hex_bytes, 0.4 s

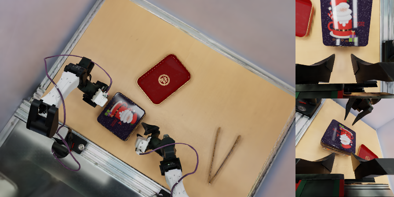R -35 1376 55, -80 30 52, 36 -45 82, 59. L -217 1402 203, 58 70 -42, -57 -3 -82, 59. Camera 1485, 0 99 14, 100 0 0

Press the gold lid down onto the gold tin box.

78D7DF85A7D36A6B6A43E7728088837F67F97F5429
